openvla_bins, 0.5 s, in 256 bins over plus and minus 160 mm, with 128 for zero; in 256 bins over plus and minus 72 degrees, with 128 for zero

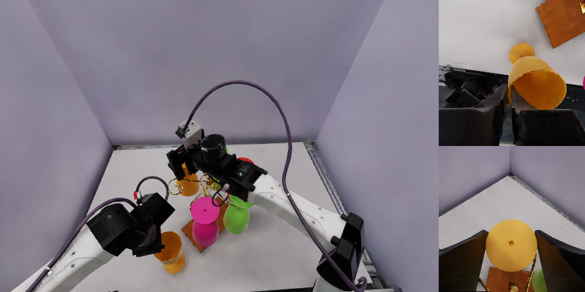R -124 33 632, -76 -29 58, 63 -56 54, 74. L -192 300 589, -9 42 90, 98 -15 16, 5. Camera 831, 0 -69 -72

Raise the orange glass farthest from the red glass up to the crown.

128 128 128 128 128 128 255 128 128 128 128 128 128 0
